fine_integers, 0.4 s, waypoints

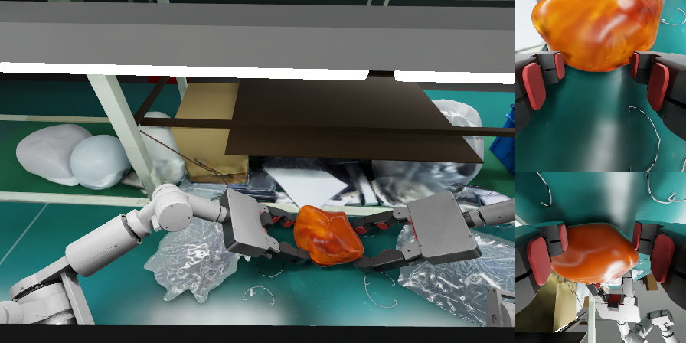R 512 -322 42, 11 71 -70, -98 18 2, 106. L 535 -127 39, 13 -74 -66, -98 -17 1, 106. Base. Head 0 46. Camera 137 1 774, 69 0 -72, 1 -100 0
51232,-32244,4239,-15688,18892,6791,10600,53507,-12681,3926,18809,-15757,8514,10600,0,0,0,1,7987

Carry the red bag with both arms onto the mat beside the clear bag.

51282,-31975,4589,-15859,18565,6771,10600,53473,-12893,4291,18522,-15886,8650,10600,-2,2,0,-1,7959
